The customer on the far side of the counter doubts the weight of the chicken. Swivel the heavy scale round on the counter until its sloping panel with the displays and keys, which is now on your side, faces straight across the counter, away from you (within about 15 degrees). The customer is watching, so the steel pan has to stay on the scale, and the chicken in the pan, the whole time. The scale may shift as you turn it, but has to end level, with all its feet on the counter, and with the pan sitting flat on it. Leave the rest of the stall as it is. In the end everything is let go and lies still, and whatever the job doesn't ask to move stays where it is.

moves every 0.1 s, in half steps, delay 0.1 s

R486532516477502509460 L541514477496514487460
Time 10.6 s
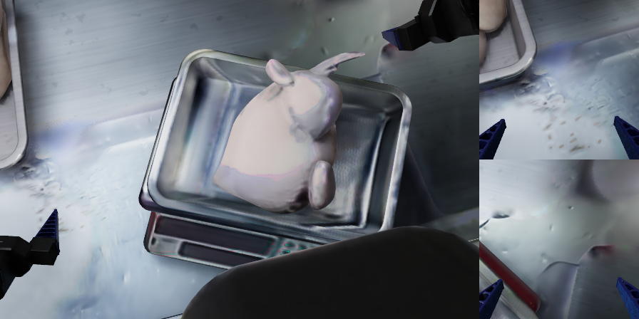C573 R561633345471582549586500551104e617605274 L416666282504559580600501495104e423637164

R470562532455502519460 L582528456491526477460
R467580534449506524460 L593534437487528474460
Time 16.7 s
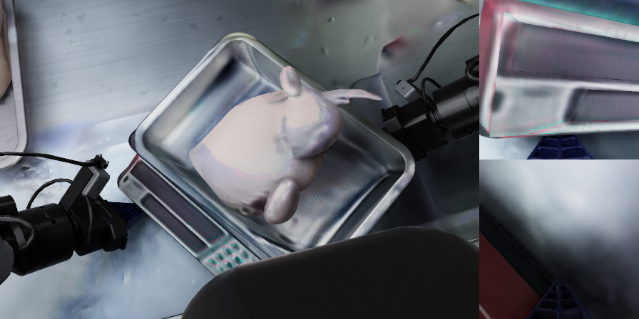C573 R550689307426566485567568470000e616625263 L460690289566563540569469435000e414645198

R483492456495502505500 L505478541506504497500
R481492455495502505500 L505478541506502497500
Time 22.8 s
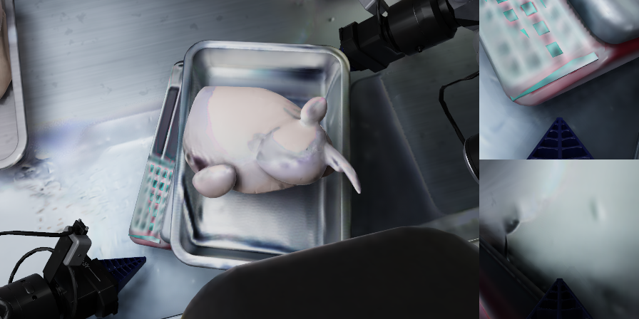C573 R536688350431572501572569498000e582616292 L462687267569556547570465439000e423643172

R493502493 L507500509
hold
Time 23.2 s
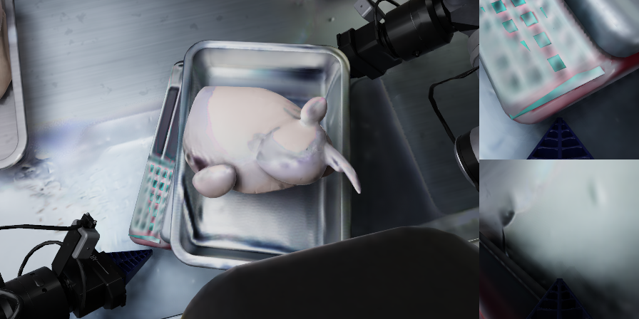C573 R535688349430572500572569497000e581617292 L463687268569555547570465438000e424644173

hold
R497498496498500502500 L505498505
R491500489494502501500 L511500507
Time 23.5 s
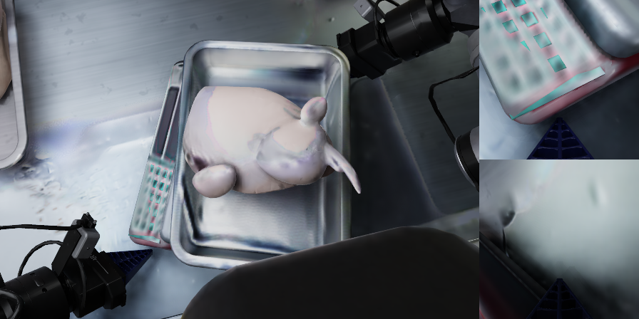C573 R535688349430572500571570496000e581617292 L463687268569555547571464439000e424644173

R490502481492504503500 L515500512502502498500
R492502481491502505500 L514500516
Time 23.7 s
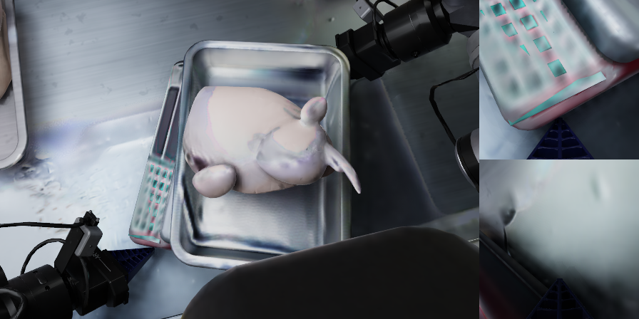C573 R534688347429571498571570493000e582618291 L465687269569555547570465438000e424645174

R498502482491504505500e513512490 L508500517
R498498482491506505500e520514486 L502498518
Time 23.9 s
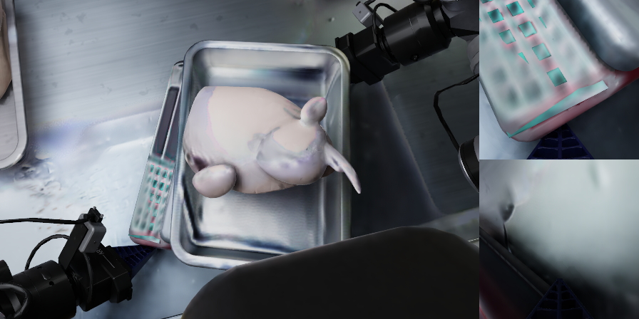C573 R534688346428570498569571489000e584619290 L465688270569555547570464438000e424645175

R501498474489506507500 L497488524504502501500
R502498466485506506500 L492480533
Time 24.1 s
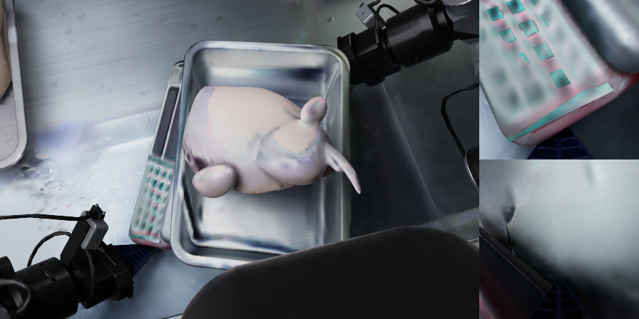C573 R534687346427568500567572485000e587621288 L465688271569556545570464438000e423646177

R498502469489500505500 L496478528
R496502467489500505500 L498474530506500499500
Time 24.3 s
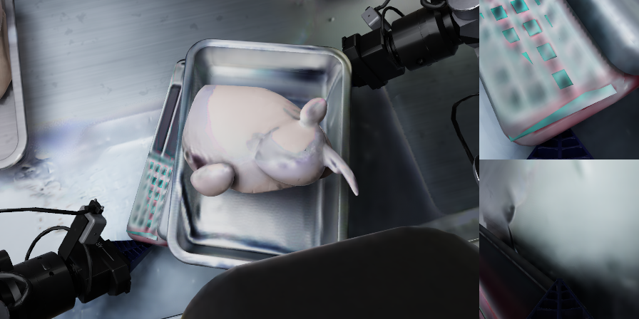C573 R535687345426567500566573481000e589622287 L464688273569557545570465438000e422646179

R501500464485504506500 L500472534506500499500
R501500462487500506500 L500472532508500499500
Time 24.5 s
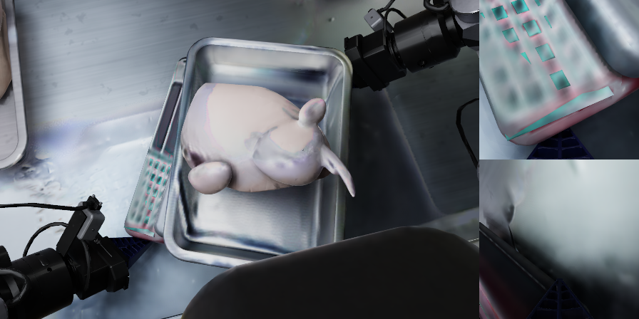C573 R536686344425566501564573476000e591623286 L463687275568557545570465438000e421646180

R499502462487500506500 L502474531508500499500
R501502458483500506500 L500478534508500499500
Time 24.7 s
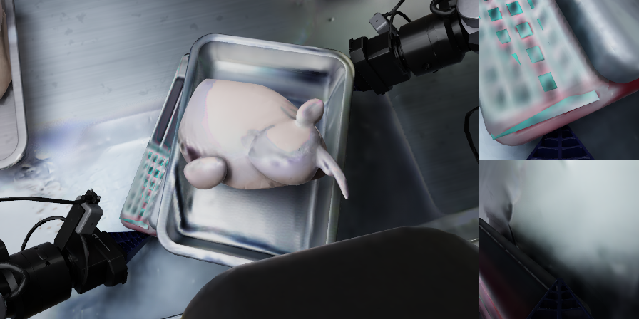C573 R537686343424565502563574474000e593623285 L462687276568557545571465438000e421646181

R503502458483500506500 L497478536508500499500
R504502456483498506500 L498478534508502499500
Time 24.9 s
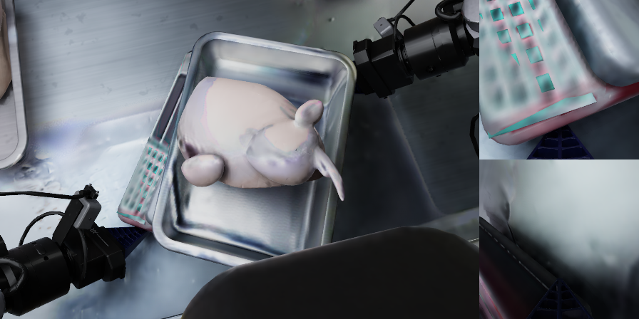C573 R538686342423564502560573468000e595624283 L461687279567558546571466438000e420646184

R504502456485496506500 L500480534508502501500
R504502456487496506500 L500480534508502501500
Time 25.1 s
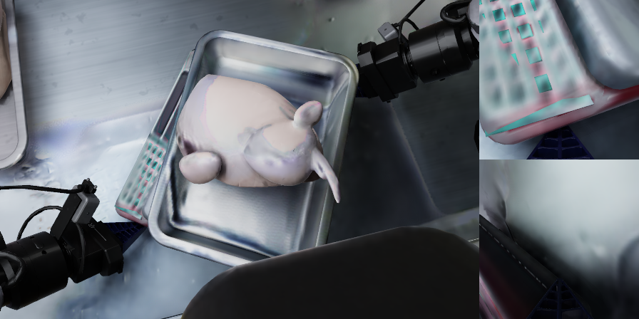C573 R540686340422563501559573465000e596625282 L460687281567559546571468437000e419647186

R503502458487494504500 L502480534506502499500
R503502458490492503500 L499480536506500497500
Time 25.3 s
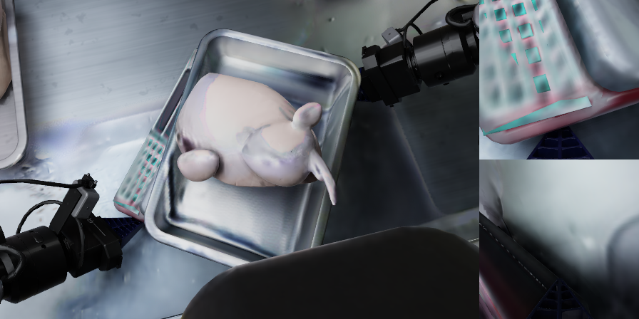C573 R541687339422562500557573462000e597625281 L459687282567559545571469437000e418647188

R504500456492490503500 L499480538508500497500
R504500454492490503500 L501478540508500499500
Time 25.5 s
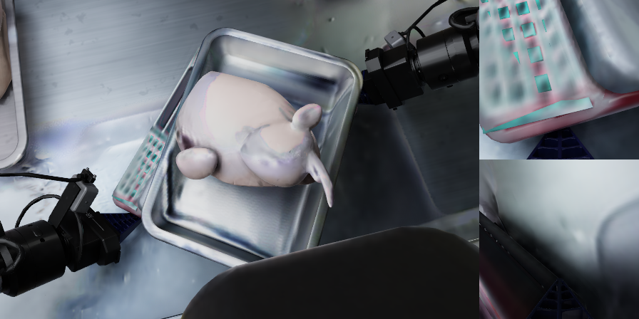C573 R543687337422562499558572462000e598625280 L458687284567559545571469437000e418647190

R502498454494488501500 L501478540508502499500
R500498454494488501500 L503476541508502499500
